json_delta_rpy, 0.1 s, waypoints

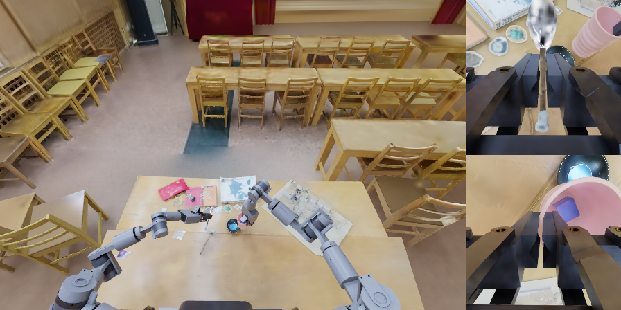R 511 -105 154, 7 5 -100, 79 60 9, 3. L 533 125 198, 37 -60 -71, -61 -73 30, 6. Camera -54 -45 1370, 68 2 -73, 1 -100 -2

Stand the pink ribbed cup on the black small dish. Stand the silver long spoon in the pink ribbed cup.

{"right": {"position": {"x": -0.1, "y": 10.0, "z": 0.0}, "rotation": {"roll": 0.1, "pitch": -0.1, "yaw": -0.8}, "grip": 0.00}, "left": {"rotation": {"roll": 0.2, "pitch": 0.4, "yaw": 0.2}, "grip": 0.00}}
